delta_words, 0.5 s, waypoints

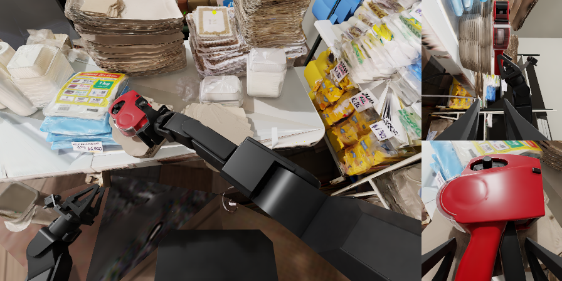R -210 526 359, -69 58 43, 53 0 85, 85. L -334 554 149, 50 0 87, -1 -100 0, 29. Base. Camera 648, 0 87 50, 100 0 0

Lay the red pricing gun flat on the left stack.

R right 5 up 23 near 15 tipnear 1 tipright 1 open 1 L open 2 B500500500
